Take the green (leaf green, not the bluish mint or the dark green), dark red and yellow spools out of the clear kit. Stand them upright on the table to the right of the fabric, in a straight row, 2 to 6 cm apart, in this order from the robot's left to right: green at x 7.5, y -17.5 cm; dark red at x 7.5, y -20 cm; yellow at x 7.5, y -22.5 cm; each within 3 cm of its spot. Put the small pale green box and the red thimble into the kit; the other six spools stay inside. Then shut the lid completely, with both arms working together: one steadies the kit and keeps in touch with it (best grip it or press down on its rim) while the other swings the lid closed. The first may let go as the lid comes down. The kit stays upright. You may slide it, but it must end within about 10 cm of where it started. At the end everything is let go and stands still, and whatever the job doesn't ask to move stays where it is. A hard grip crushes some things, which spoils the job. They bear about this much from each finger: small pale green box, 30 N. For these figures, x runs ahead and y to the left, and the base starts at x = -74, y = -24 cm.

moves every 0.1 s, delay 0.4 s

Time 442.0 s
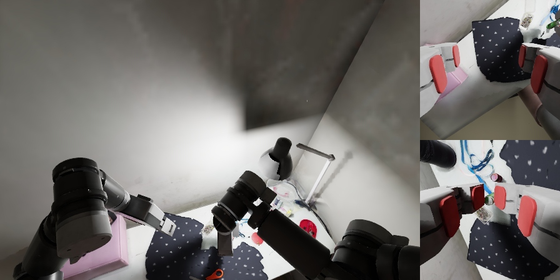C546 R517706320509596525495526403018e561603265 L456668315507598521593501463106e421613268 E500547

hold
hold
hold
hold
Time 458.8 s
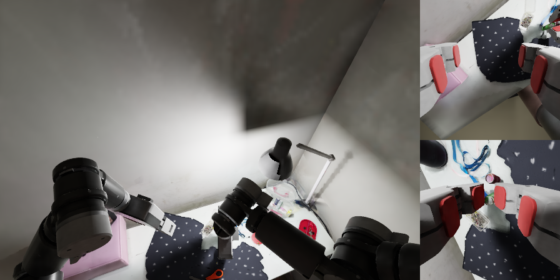C546 R518714320509596525495526403018e560601266 L456668315507598521593501463105e421613268 E500547

hold
hold
hold
hold
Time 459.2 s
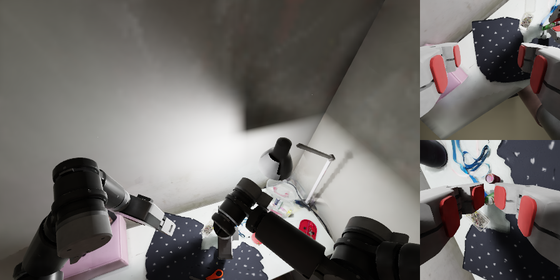C546 R518714320509596525495526403018e560601266 L456668315507598521593501463105e421613268 E500547

hold
hold
hold
hold
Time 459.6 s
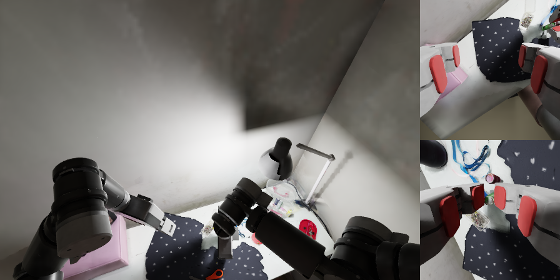C546 R518714320509596525495526403018e560601266 L456668315507598521593501463106e421613268 E500547

hold
hold
hold
hold
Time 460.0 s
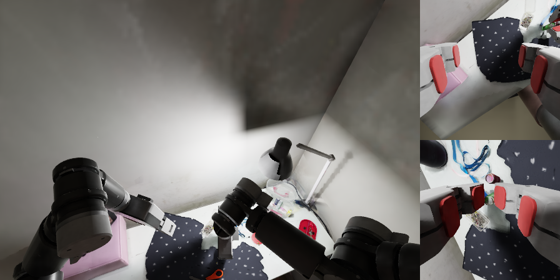C546 R518714320509596525495526403018e560601266 L456668315507598521593501463105e421613268 E500547

hold
hold
hold
hold
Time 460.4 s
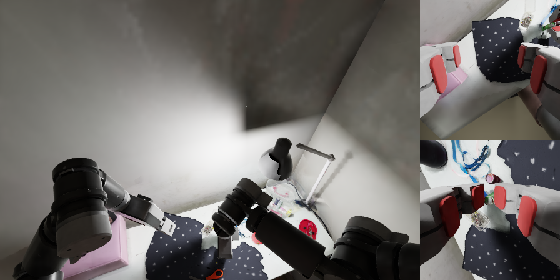C546 R518714320509596525495526403018e560601266 L456668315507598521593501463104e421613268 E500547

hold
hold
hold
R500500500
